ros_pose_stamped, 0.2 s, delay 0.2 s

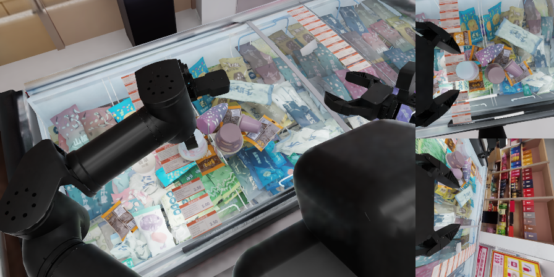R 373 -329 171, 93 26 -26, 27 -96 0, 94. L 442 63 97, 0 -15 -99, -99 17 -2, 94. Camera 55 204 757, 46 -23 -86, -45 -89 0
right_pose: {position: {x: 0.3727, y: -0.3287, z: 0.1712}, orientation: {x: -0.786, y: -0.109, z: -0.603, w: 0.084}}
right_gripper: {position: 0.0944}
left_pose: {position: {x: 0.4423, y: 0.0633, z: 0.0973}, orientation: {x: 0.642, y: -0.763, z: 0.057, w: 0.050}}
left_gripper: {position: 0.0944}

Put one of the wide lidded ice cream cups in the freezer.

left_pose: {position: {x: 0.4443, y: 0.0622, z: 0.0880}, orientation: {x: 0.640, y: -0.765, z: 0.055, w: 0.049}}
left_gripper: {position: 0.0937}
